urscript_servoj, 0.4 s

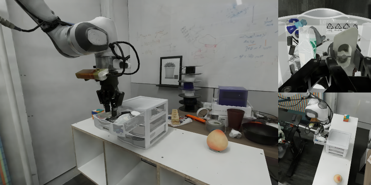R joints 14 9 -12 -124 2 133 -1, 551 25 159, -2 0 -100, -4 100 0, 35. Camera 220 -402 335, 75 63 -18, 64 -77 -3
servoj([0.2521, 0.1623, -0.2079, -2.1692, 0.0295, 2.3225, -0.0236])
rq_move(154)

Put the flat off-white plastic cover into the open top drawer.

servoj([0.2500, 0.1729, -0.2060, -2.1865, 0.0360, 2.3717, -0.0334])
rq_move(255)
